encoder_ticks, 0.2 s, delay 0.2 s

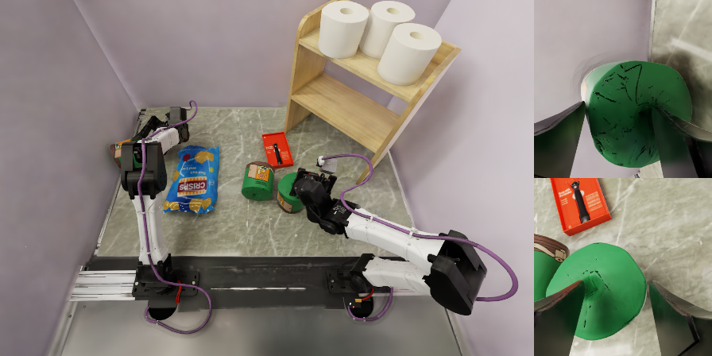R joints 47 68 37 -6 45 39, 288 -147 140, 90 -7 -43, -15 -97 -16, 66. L joints 0 137 103 -20 -64 34, 503 471 84, 26 90 -36, -2 -37 -93, 70. Camera -121 11 857, 52 -3 -86, -2 -100 2
2581,2821,2468,1974,2565,2493,66,2049,3608,3215,1824,1321,2439,70

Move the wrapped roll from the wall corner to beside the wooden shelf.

2577,2838,2451,2012,2566,2491,68,2070,3576,3184,1874,1345,2487,69
